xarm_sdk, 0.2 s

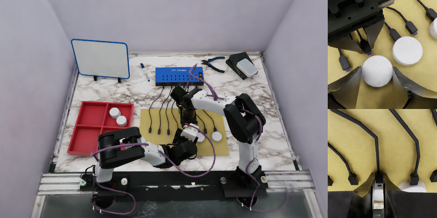R 256 -74 22, 7 -2 -100, -2 -100 2, 12. L 198 -72 32, 80 -42 -42, -47 -88 -1, 48. Camera -162 41 962, 49 0 -87, -1 -100 0
right.set_servo_cartesian([255.8, -74.1, 21.8, 179.0, -4.0, -1.1])
right.set_gripper_position(115)
left.set_servo_cartesian([198.0, -72.2, 32.4, -178.9, -65.2, -29.0])
left.set_gripper_position(470)

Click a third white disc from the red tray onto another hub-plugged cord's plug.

right.set_servo_cartesian([249.4, -74.0, 22.8, 179.4, -2.1, -1.1])
right.set_gripper_position(0)
left.set_servo_cartesian([198.3, -72.1, 32.4, -178.9, -65.2, -29.0])
left.set_gripper_position(353)
